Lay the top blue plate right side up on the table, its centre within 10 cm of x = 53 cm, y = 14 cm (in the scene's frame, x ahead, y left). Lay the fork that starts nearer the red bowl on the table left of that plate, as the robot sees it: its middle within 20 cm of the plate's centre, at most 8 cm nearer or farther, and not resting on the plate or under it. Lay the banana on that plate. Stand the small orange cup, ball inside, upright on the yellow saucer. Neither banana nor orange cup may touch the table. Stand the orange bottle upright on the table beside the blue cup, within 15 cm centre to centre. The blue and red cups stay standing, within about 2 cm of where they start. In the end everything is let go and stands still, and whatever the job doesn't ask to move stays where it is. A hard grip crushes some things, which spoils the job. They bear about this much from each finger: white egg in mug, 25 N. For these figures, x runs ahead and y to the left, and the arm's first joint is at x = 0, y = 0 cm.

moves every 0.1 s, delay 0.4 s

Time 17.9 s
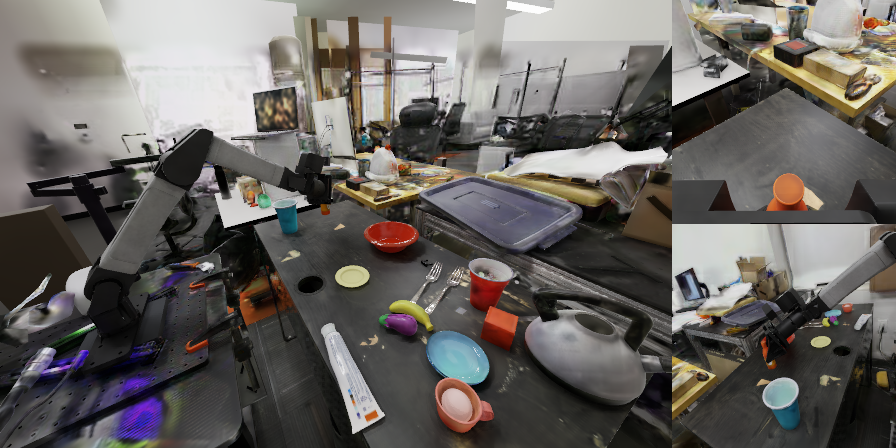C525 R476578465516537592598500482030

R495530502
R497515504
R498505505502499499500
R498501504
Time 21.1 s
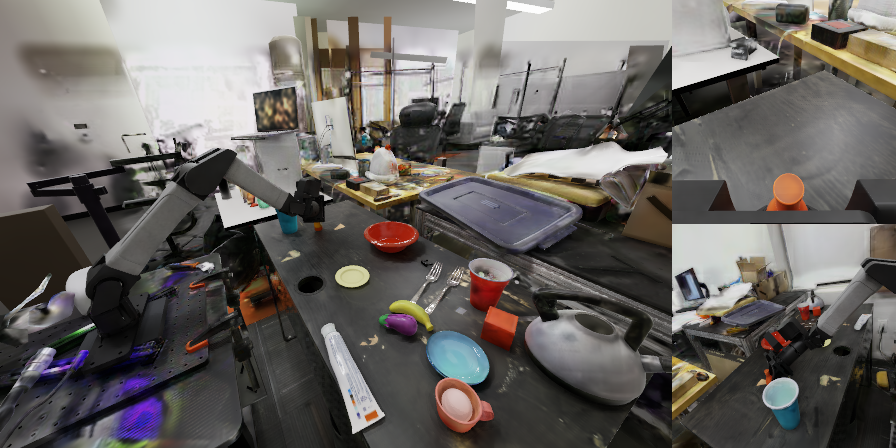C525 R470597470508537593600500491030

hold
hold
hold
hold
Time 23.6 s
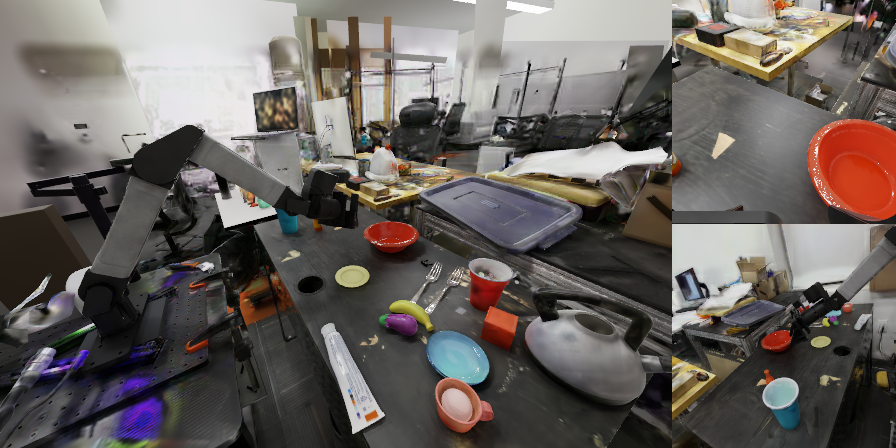C525 R502584420550541576584498446074

R534463415499530498500
R530463414499530498500
R525465412499530498500
R521467411498529499500
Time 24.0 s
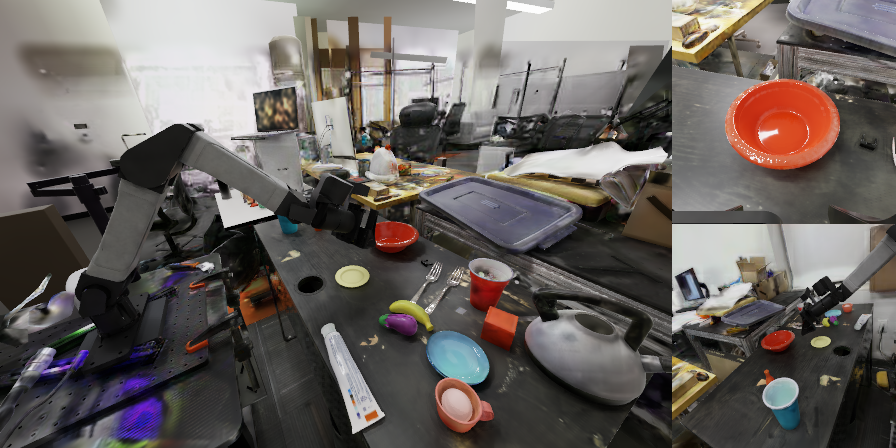C525 R513587395565550558566501425074

R517471410498529500500
R516474409498529500500
R514475409498529500500
R511479409498529501500
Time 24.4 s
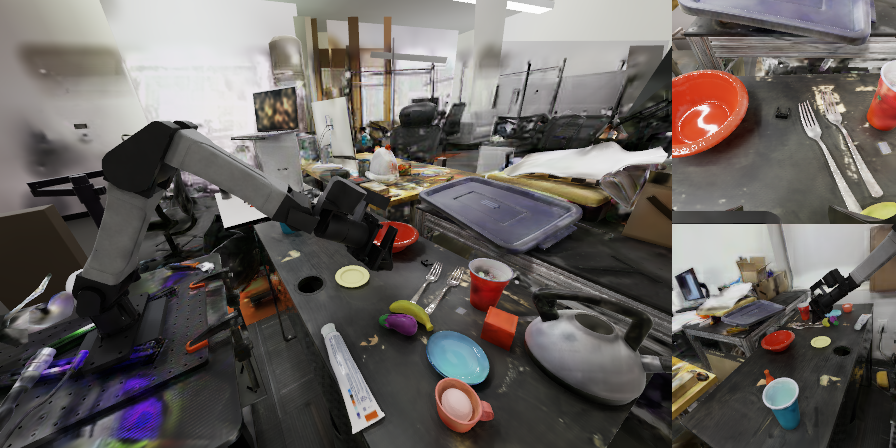C525 R519587369575556536542503409074

R506486409498529502500
R502495410498529503500
R496506418499527505500
R492511426499525505500
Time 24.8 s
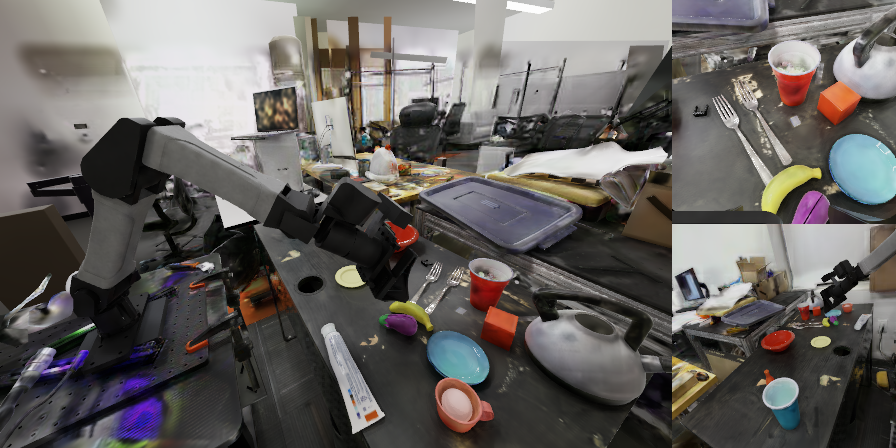C525 R523582342579560514515502401074

R492506443499519503500
R495498457499515501500
R498494474499510500500
R500494484499506499500
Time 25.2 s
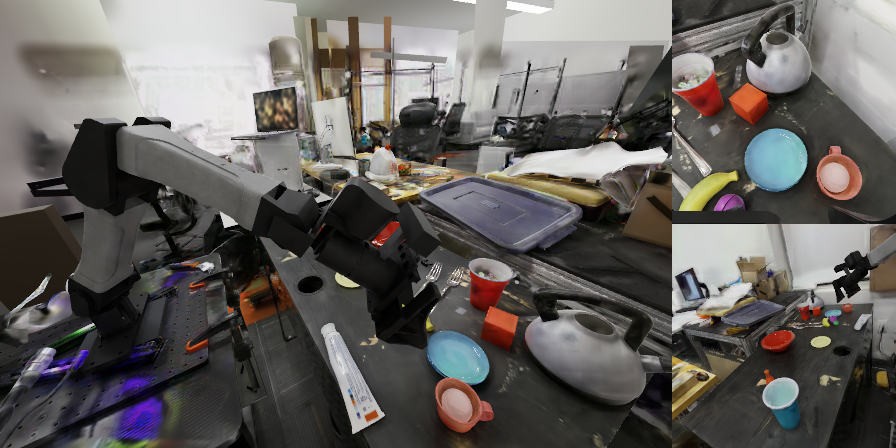C525 R523582316577563492489501401074

R500497490499504500500
R499499491499504500500
R499499491499504500500
R499499491499504500500
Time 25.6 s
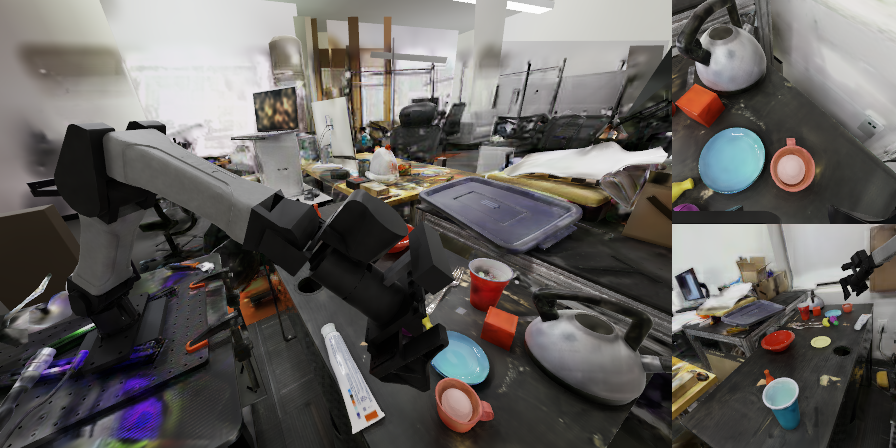C525 R522582308575564484479501402074

R499499492
R500499493
R499500495
R499501497
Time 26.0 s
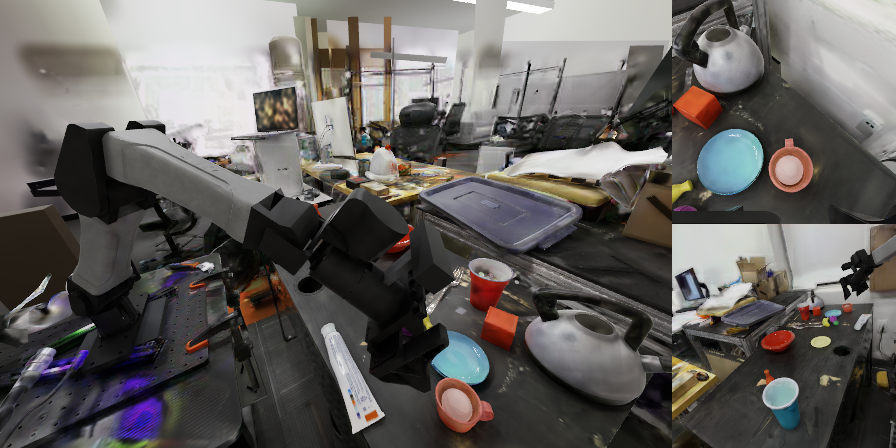C525 R522582307575564483478500403074

hold
hold
hold
R505514500
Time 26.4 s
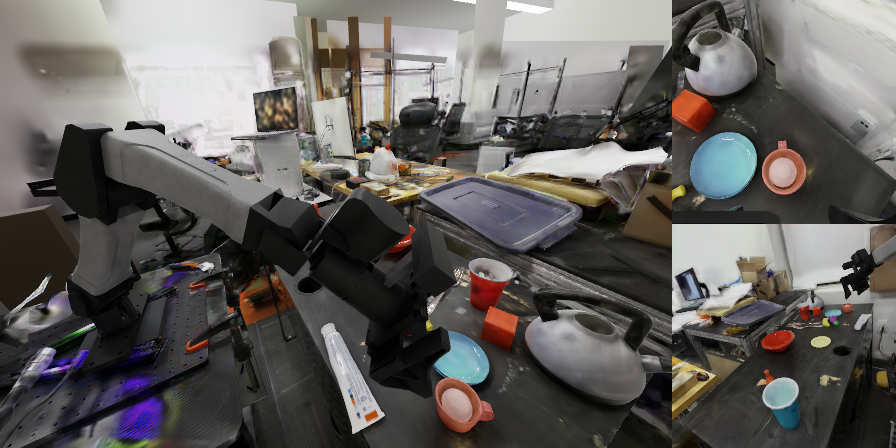C525 R522581305575564481475500403074

R511528499501499501500
R517538497
R520542497
R522532497
R525520496
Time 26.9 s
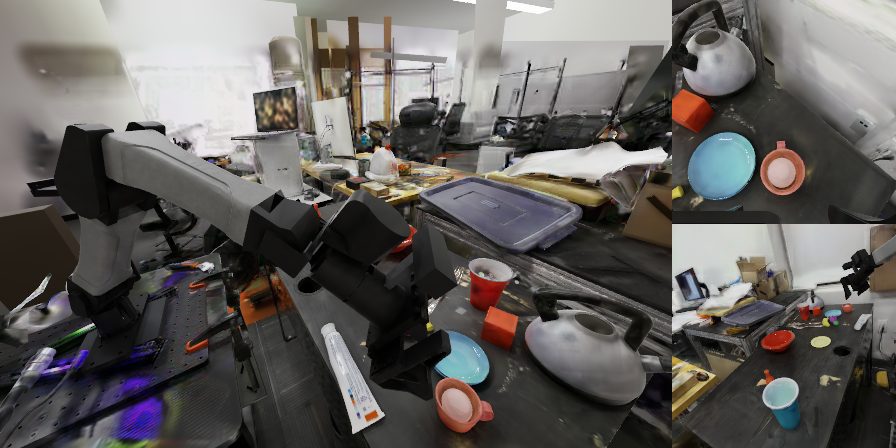C525 R524584305575564481475500403074

R524509496500499497500
R522505497500499497500
R517502498
R514502499500499498500
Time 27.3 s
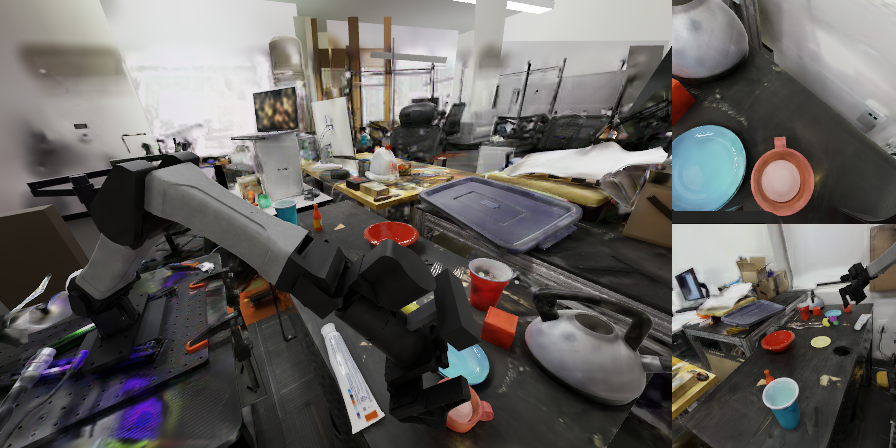C525 R529600304572567481475500403074

R509501500
R504500501
R502499502
R502499502
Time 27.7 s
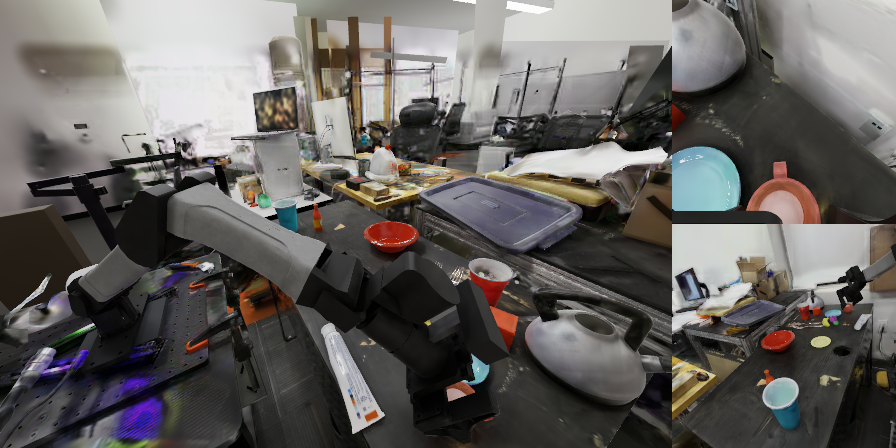C525 R536601302574565481475500403074

R502499502
R502499502
R502499502
hold
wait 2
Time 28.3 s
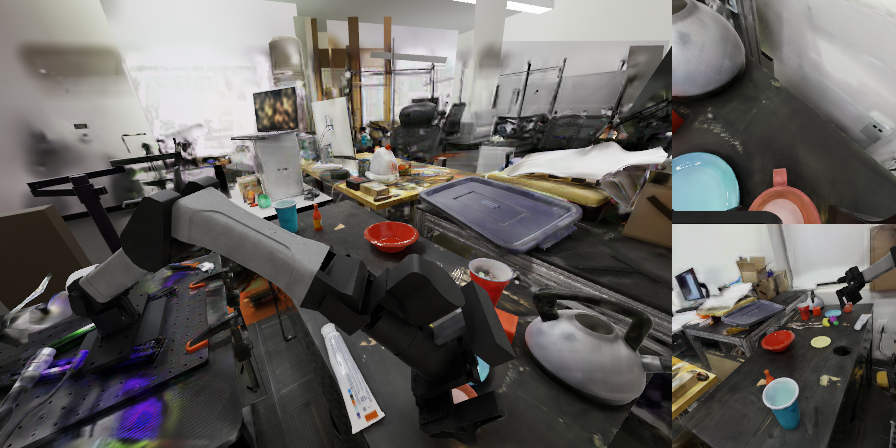C525 R537601302574564481475500403074

hold
hold
hold
hold
R500500501500500500478
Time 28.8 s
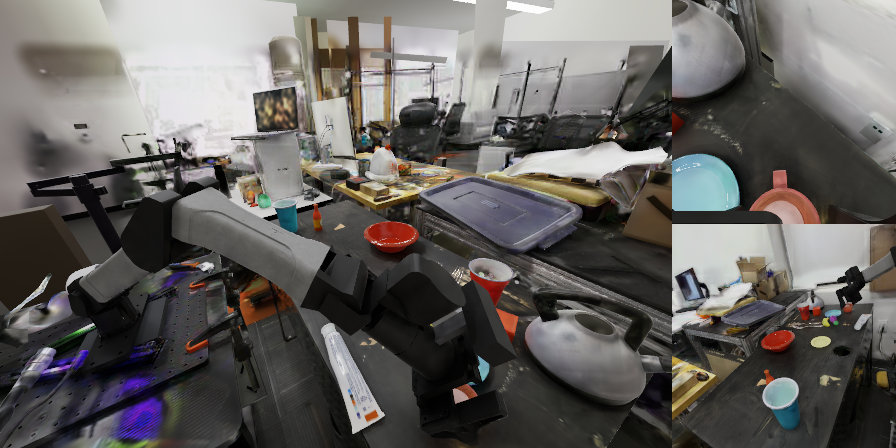C525 R537601302574564481475500403074

R500500501500500500478
R500500501500500500491
hold
hold
hold
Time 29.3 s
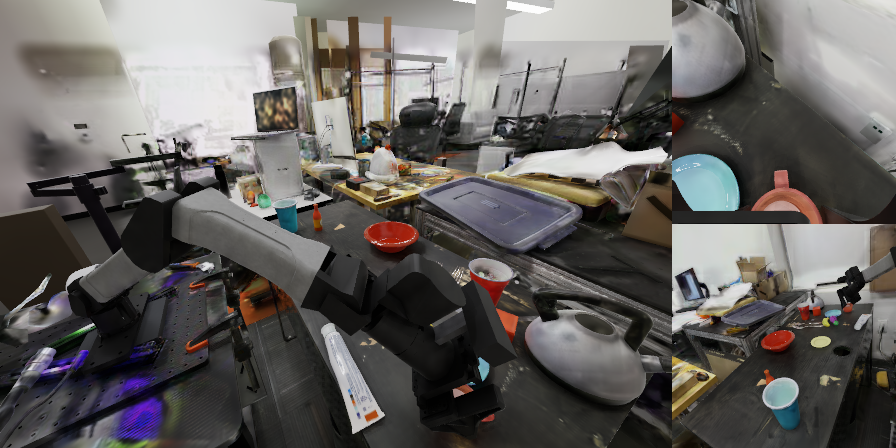C525 R537601302574564481476500403057

R500500501500500500506
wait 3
R502483499499500497500
R505466498498500494500
R506450503498499491500
R508434507497498489500
R505425526497495489500
R501421545498492490500
R495433565499489493500
R489448576499487496500
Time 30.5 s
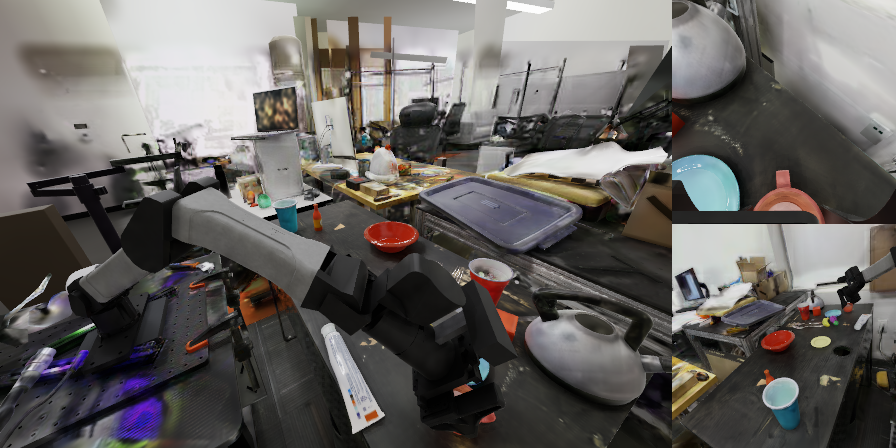C525 R537599302575563481476500403057

R482467577500486499500
R478478573500487500500
R474481568500487499500
R473479567500487498500
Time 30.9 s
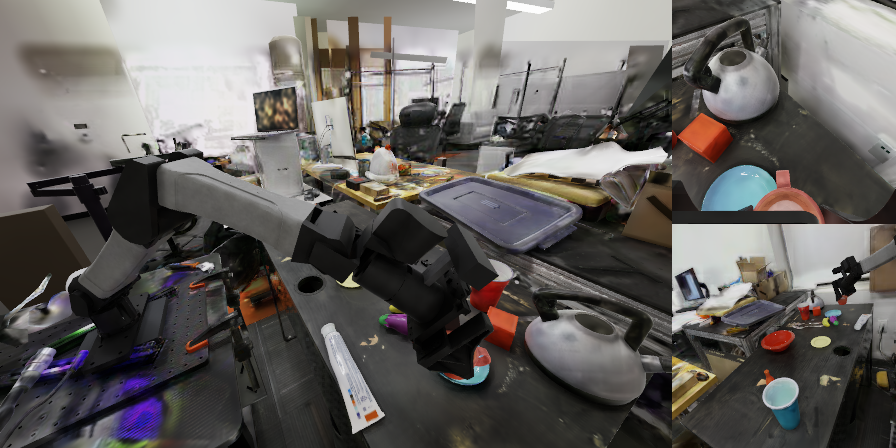C525 R537583318580558488485500401057

R471475567500487498500
R470472567500487497500
R467472566500486497500
R464474564500486498500
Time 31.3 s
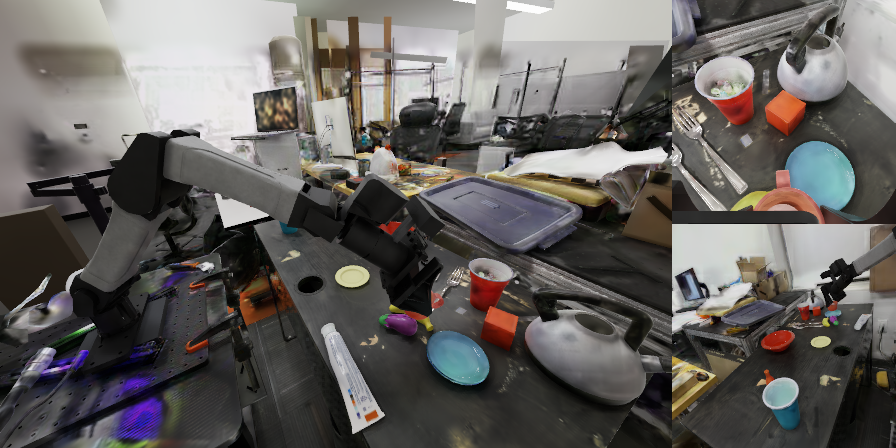C525 R530584342578562500500500400057

R461480561500487498500
R458486559500487498500
R459497551500488498500
R462506543500489499500
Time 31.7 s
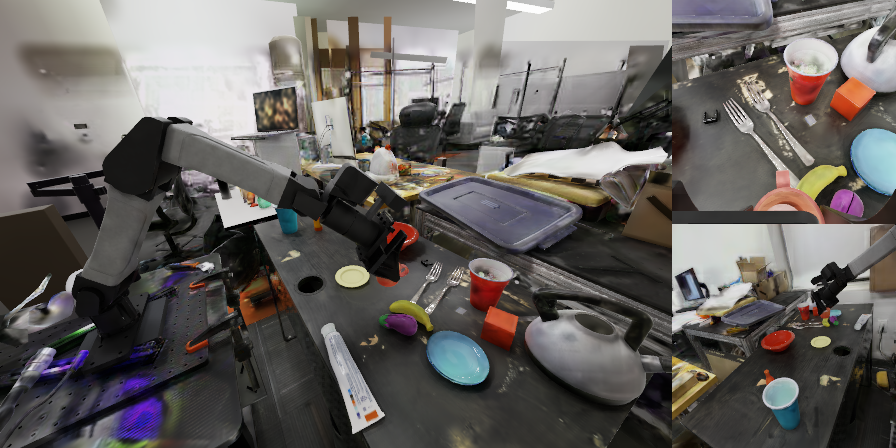C525 R520583365576564512516500401057

R473522525500493500500
R482535511500497501500
R490532502
R491535497
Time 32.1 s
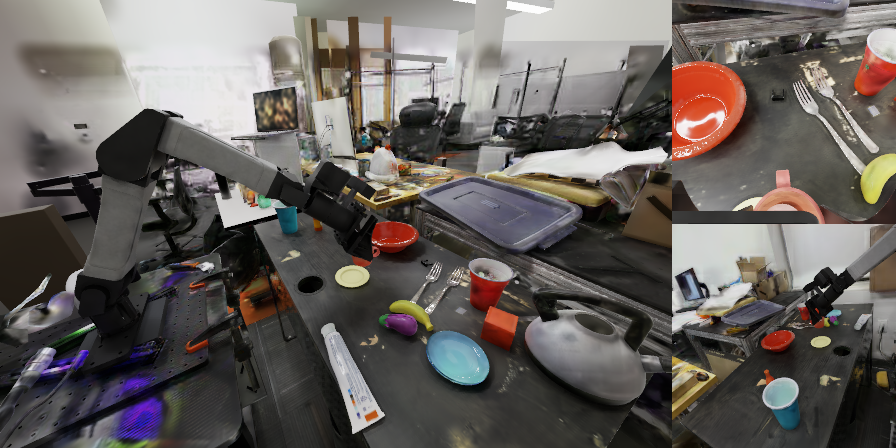C525 R507586385573564523531500405057

R489532496499500503500
R491523497
R492513497
R494508497
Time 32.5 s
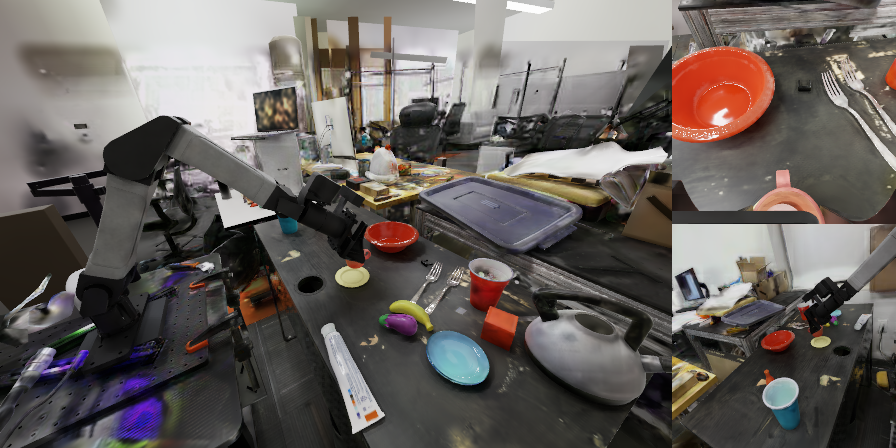C525 R505593389574562526534500406057

R493507497
R493508498
R492508498
R493507497
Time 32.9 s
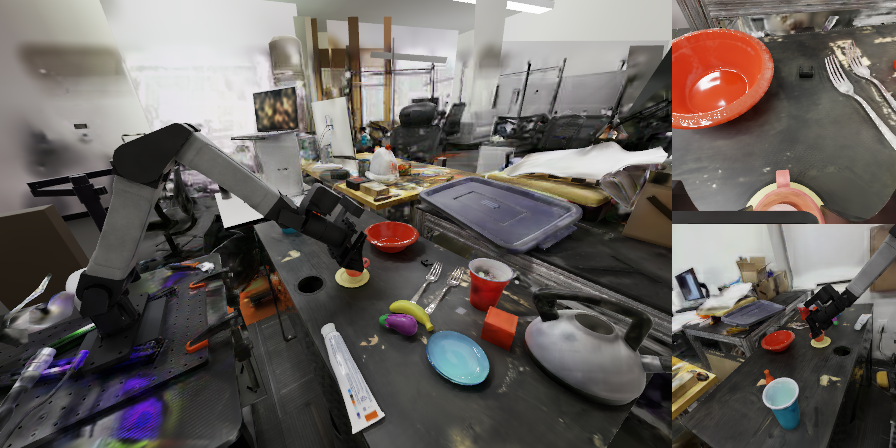C525 R505597389573563526534500406057

R493506497
R497502499
hold
R500498500
R500498500
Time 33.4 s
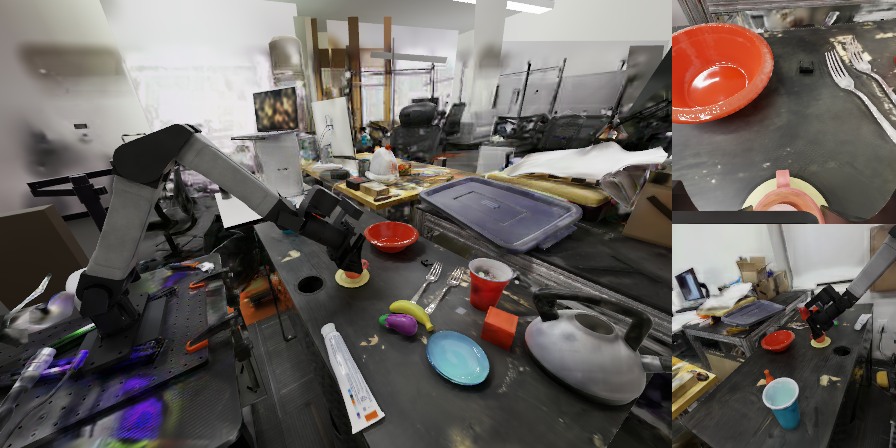C525 R503599388572564526534500406057

R500498500
R501498500
R501497500
R501497500
R501497500
R501497500
R501498500
R501498500
R501498500
R501498501
R501498500
R501498500
R501498500
R501498500
R501498500500500499515
R501498500500500499515
R500498500500500500509
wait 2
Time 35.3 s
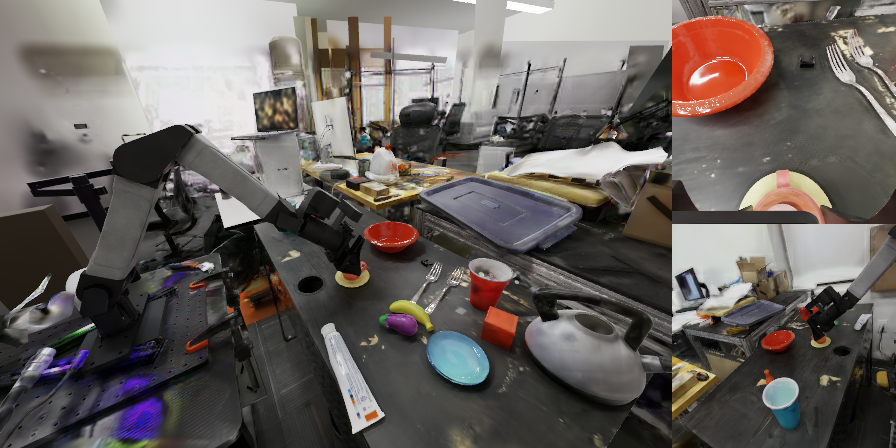C525 R503600388572564526534500406061

hold
hold
hold
hold
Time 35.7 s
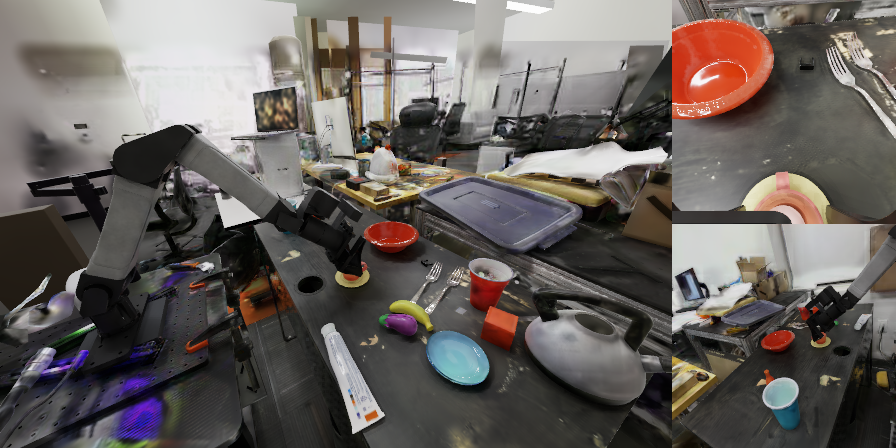C525 R503600388572564526534500406070

hold
R501498500
R501498500
R501498500
R501498500
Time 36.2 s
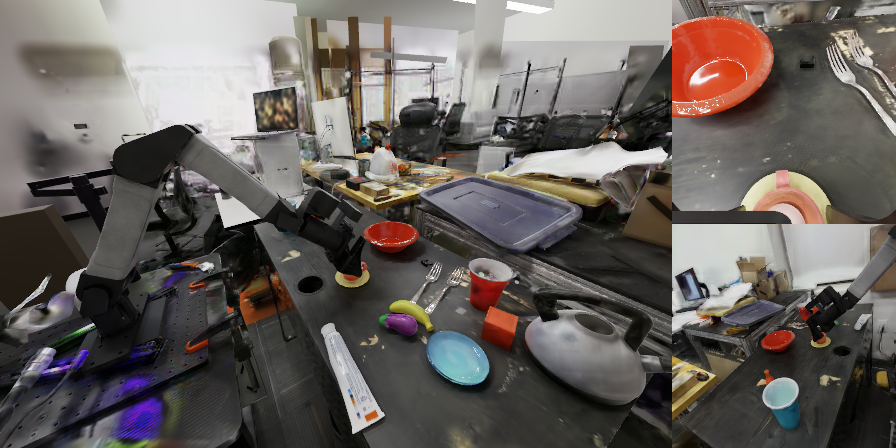C525 R503600388572564526534500406070

R501498500
R501498500
R501498500
R501498500
R501498500
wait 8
R502486501501500496500
R504472501502500493500
R503456501503500489500
R499448500504500488500
R508466484501495491500
R520487470497490494500
R537514454491484498500
R550526449488479499500
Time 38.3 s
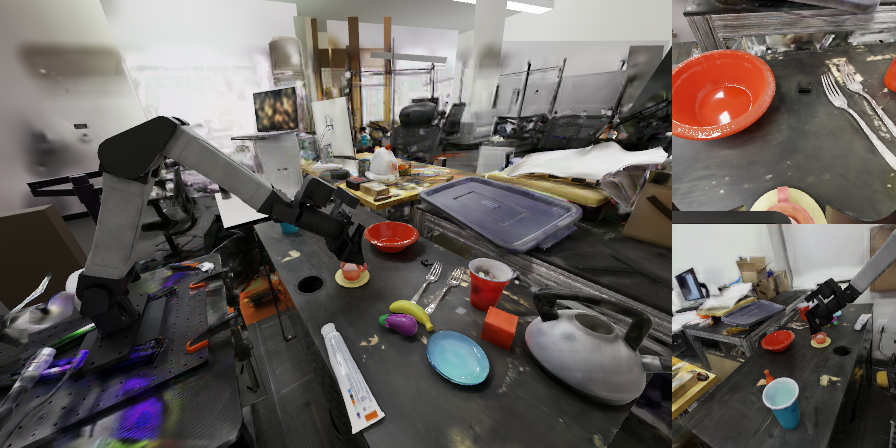C525 R505585389579554528534500406070

R550536457488476500500
R542544466488475502500
R529537482491478501500
R523526492493482499500
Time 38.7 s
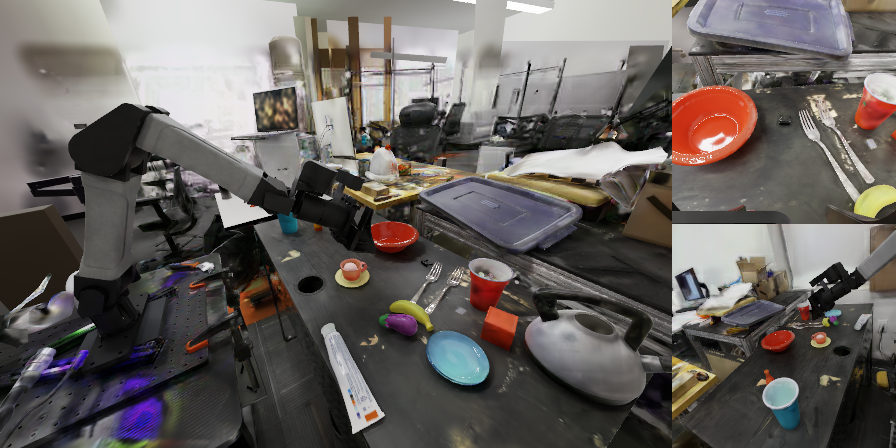C525 R517577374580549533541495409070

R513519501496487499500
R508519504497491499500
R502524504498495502500
R500530502499497504500
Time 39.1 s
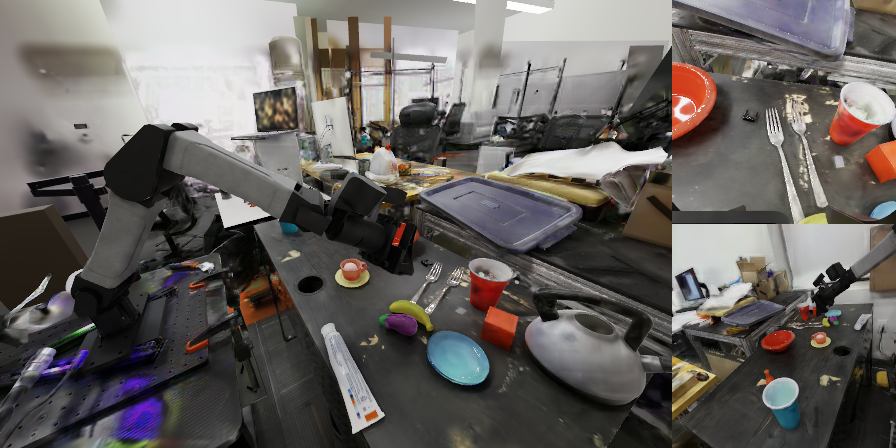C525 R528583362573554542556488418070

R500530501499498504500
R500530501499499504500
R500527500499499504500
R500518500
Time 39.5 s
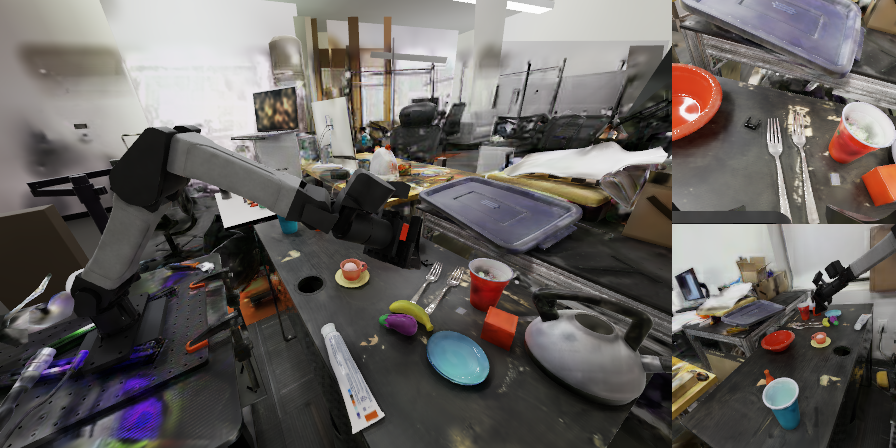C525 R530580363572551546561484422070

R501506500
R502497500
R502495500
R502495500
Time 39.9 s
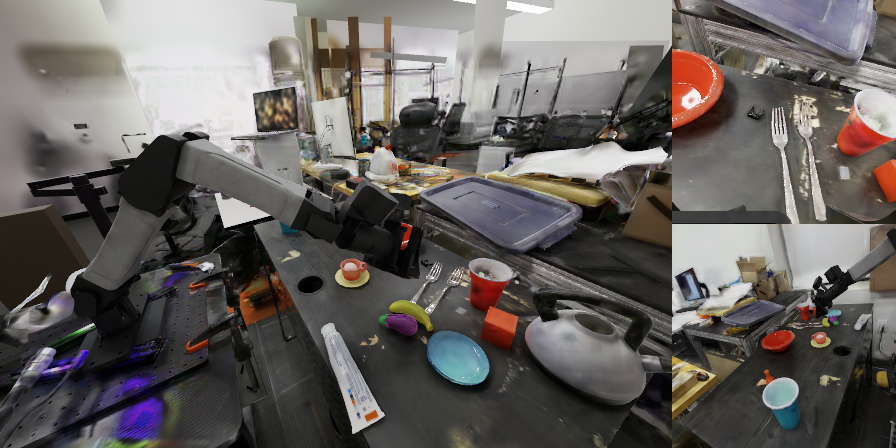C525 R529588363569555547563486423070

R501496500
R500497500
hold
R500498500
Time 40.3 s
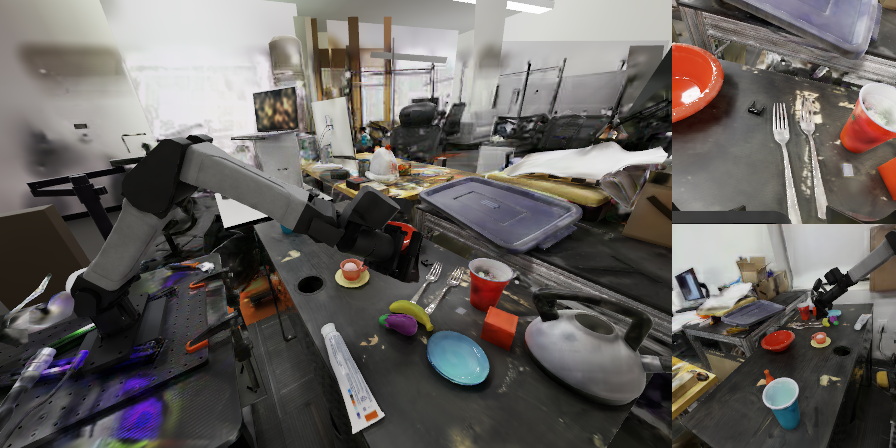C525 R530588363569555547563486423070

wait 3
R508507505499500500460
R517516510498499500460
R528525517497498499474
R530538520495498501500
R523546522495498503510
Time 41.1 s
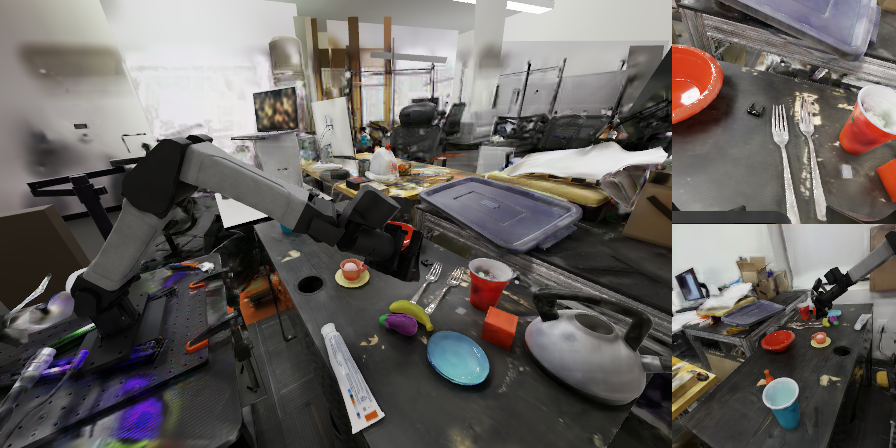C525 R530588363570554547563485423056

R517545520496499503500
R510540512497500503500
R507535506497501502500
R504527504497501502500
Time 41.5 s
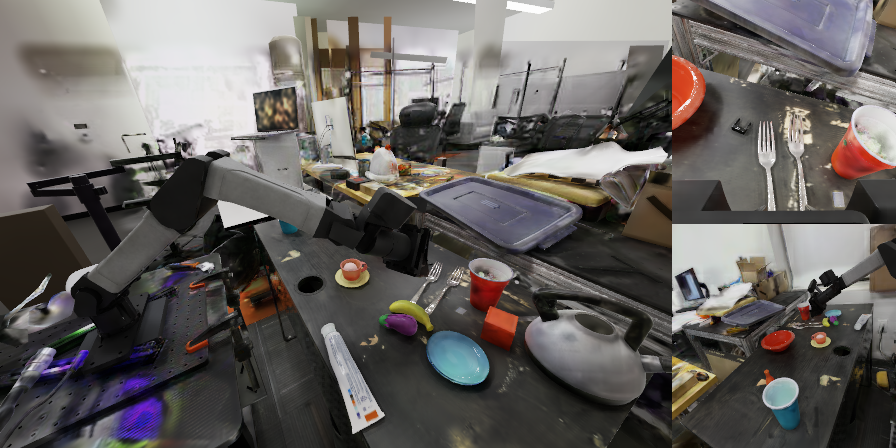C525 R542592367571552548564481425029

R503521503498501501500
R502515503
R501512503
R500512504
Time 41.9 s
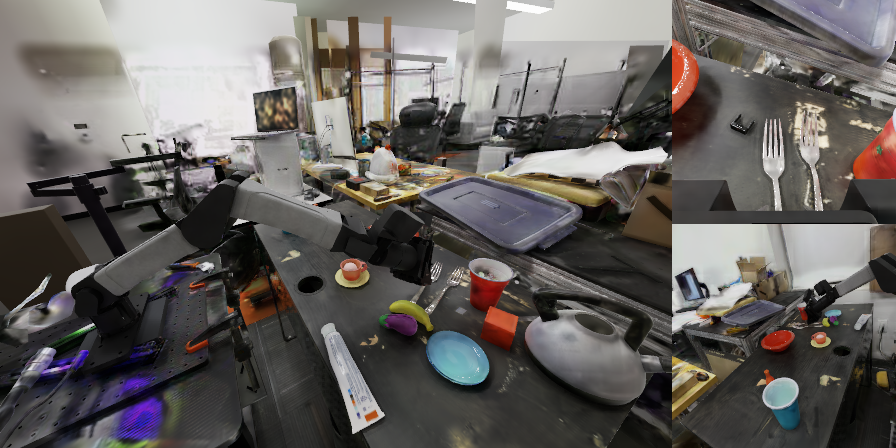C525 R545601370570553548565481426029

R499513503
R499514503498501502500
R498515503498501502500
R498513503
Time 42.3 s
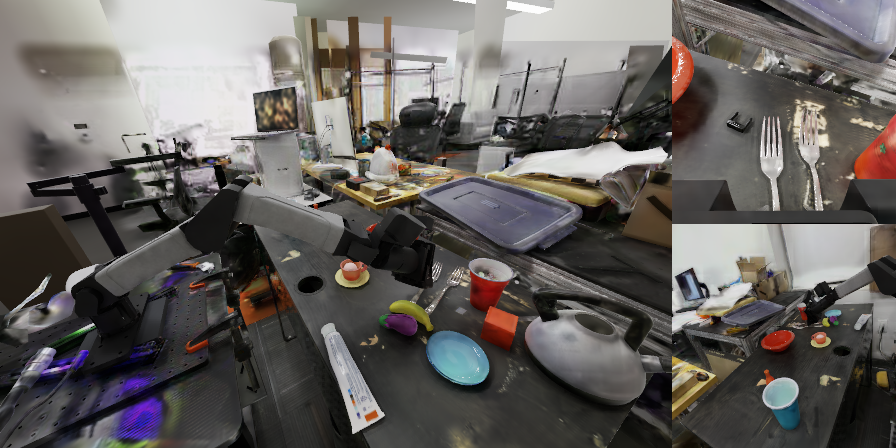C525 R545602370570552548565481426029

R498510503
R499505502
hold
hold
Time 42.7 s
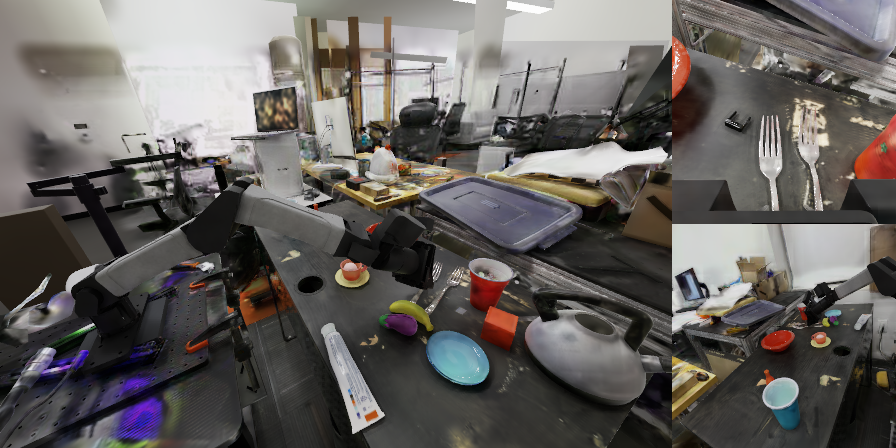C525 R545604370570554547564480426029

hold
R500499500500500500471
R500500500500500500471
R499500500500500500485
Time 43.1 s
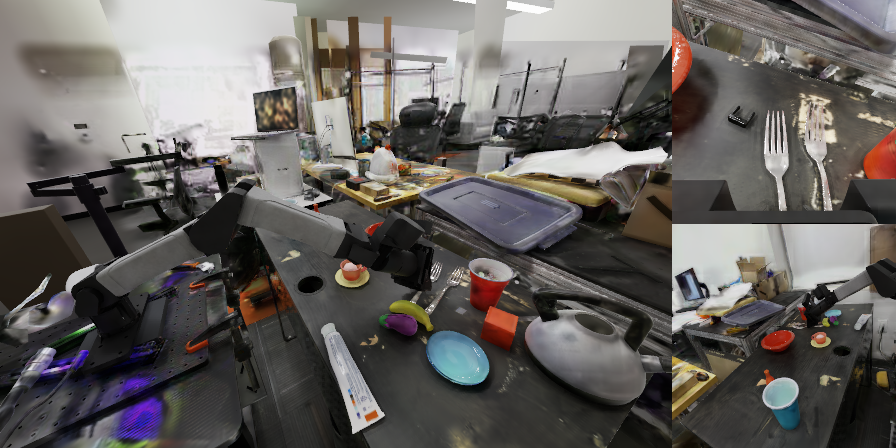C525 R545605371570554546564480426029

R499500500500500500494
R499500500500500500495
R499500500500500500495
hold
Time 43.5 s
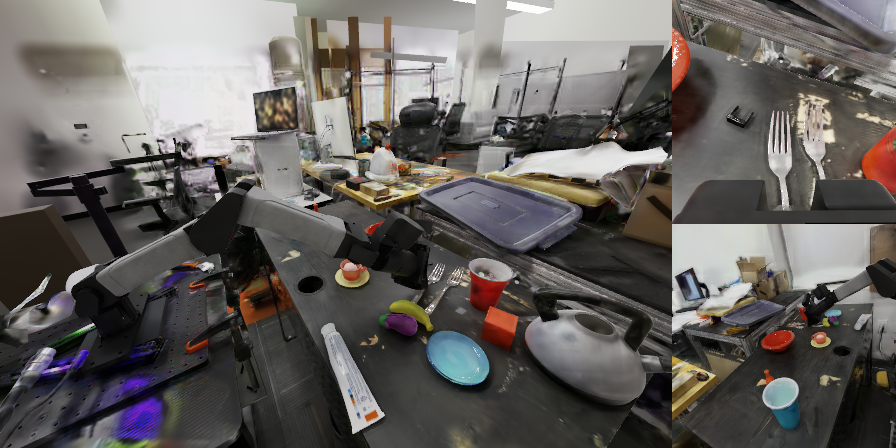C525 R545605371570554546564480426006

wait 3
R502483500500500497495
R504467501501500495495
R506450501501500492495
R508434501501500489495
R506419508502500487495
R504409515502501486495
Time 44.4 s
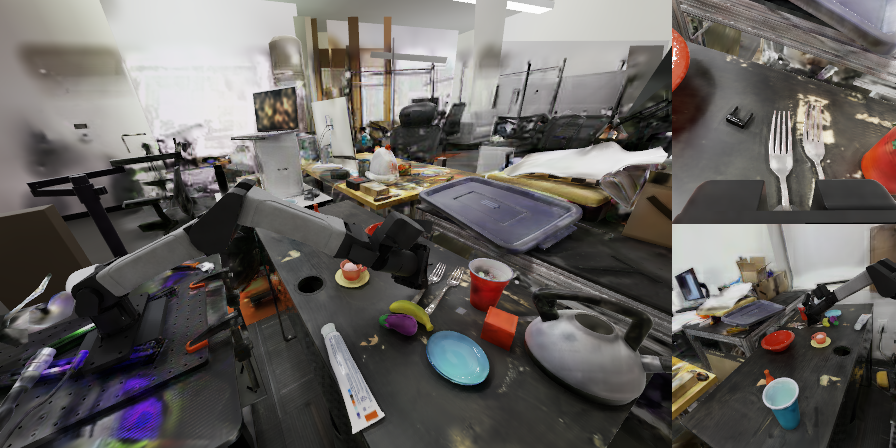C525 R545605371571554546564480426006

R489413535502502489495
R475424552502503493495
R459445565503505498495
R451460568504506500495
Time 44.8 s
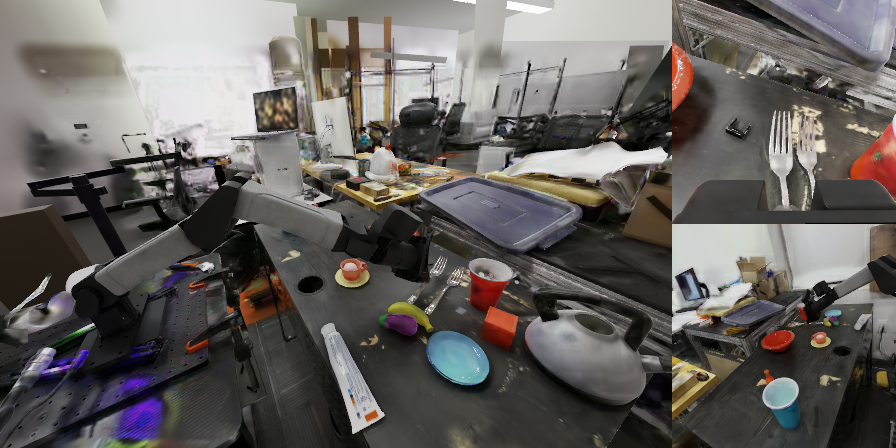C525 R546595372574550546563476426006

R447473562504508501495
R447478554504510502495
R447477547504512502495
R447474545504512501495
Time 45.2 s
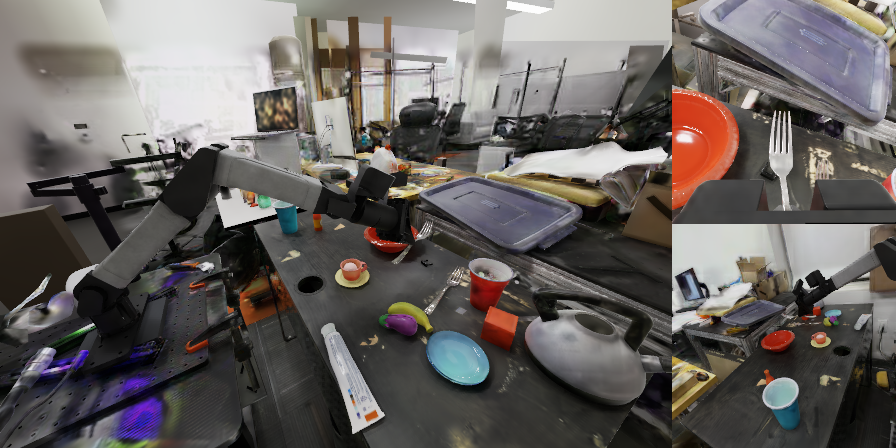C525 R535580393575547547562473426006

R444470543505512500495
R442469543505512499495
R439473540505513499495
R438477537505513500495
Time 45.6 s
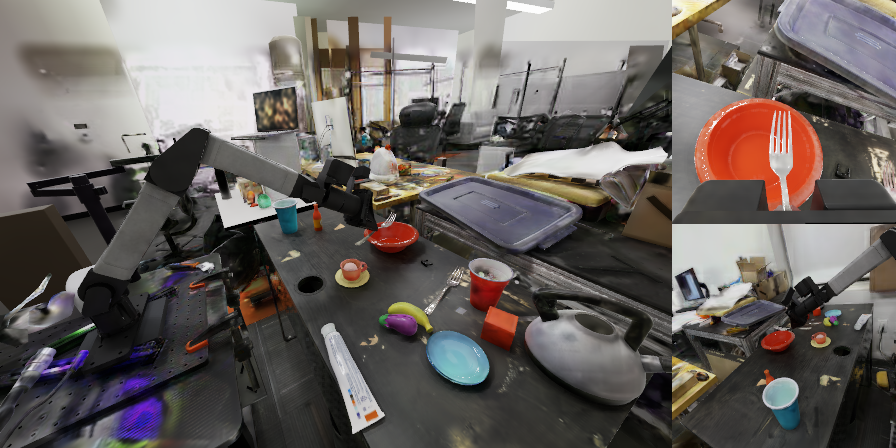C525 R515582414574552543561476424006

R438497531504513501495
R440515525503513502495
R452528514503512502495
R464532508503511501495
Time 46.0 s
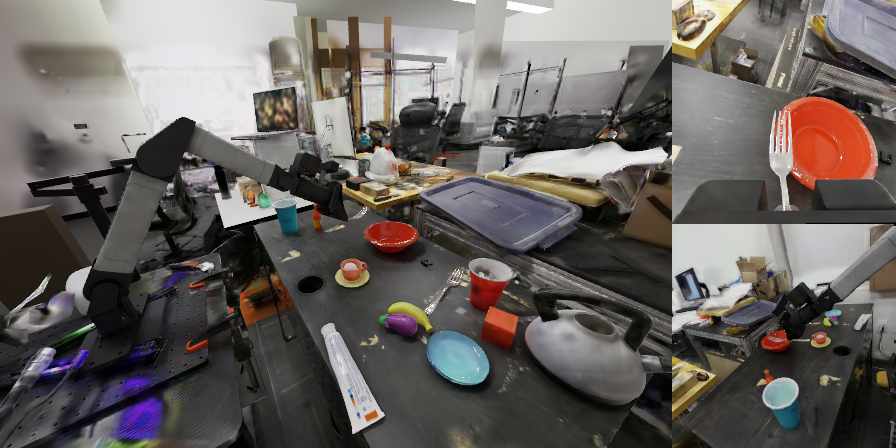C525 R493581432575553539557477421006

R482535502503509501495
R494544494501508501495
R498546490499507503495
R497542489498505503495
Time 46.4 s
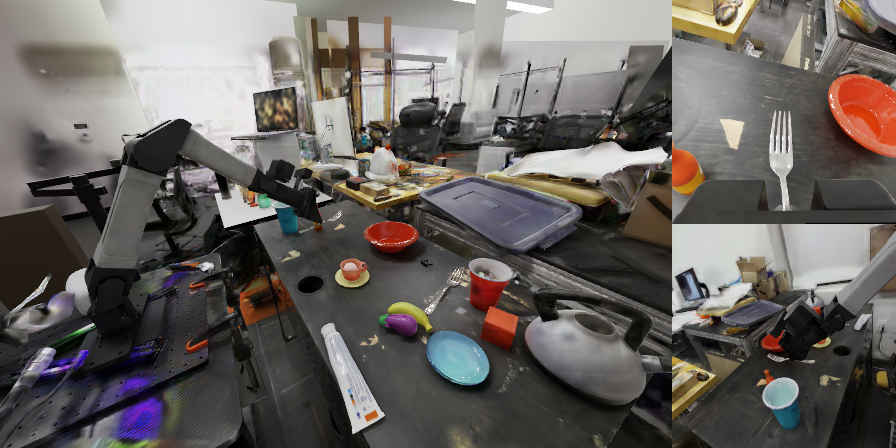C525 R473588442576554535553478418006

R500526493500503502495
R502514496502503500495
R501507497
R500507496
